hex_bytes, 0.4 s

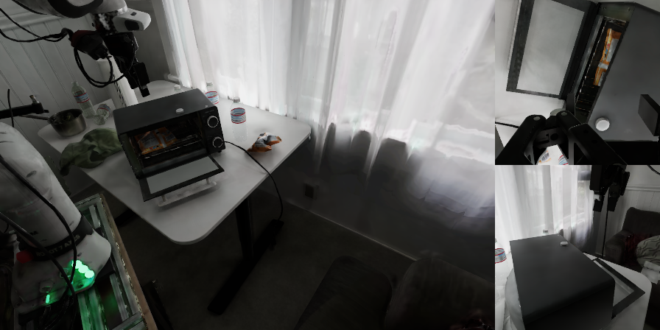R -343 296 740, -2 99 10, -70 -9 71, 66. Camera 640, -5 63 77, 100 7 0

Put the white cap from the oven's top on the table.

4AD8FFA728A584B97D67D
